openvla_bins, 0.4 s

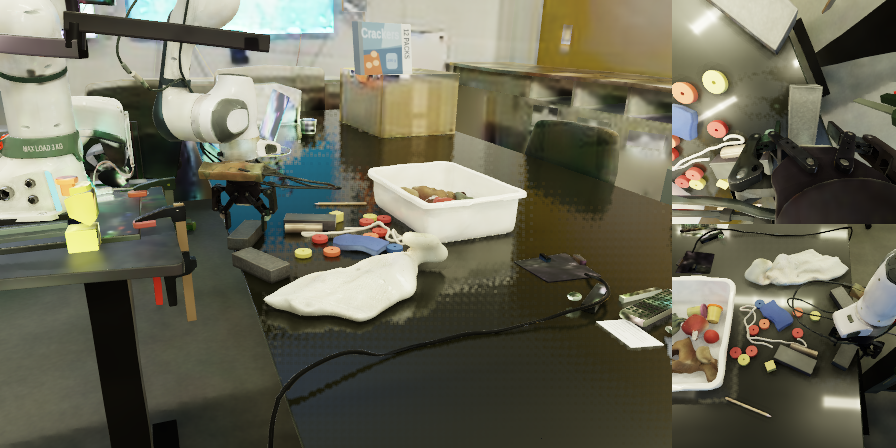R -207 11 1270, 1 93 37, -99 -5 15, 82. Camera 463, 0 -94 -33

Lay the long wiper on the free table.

127 127 126 125 126 128 241
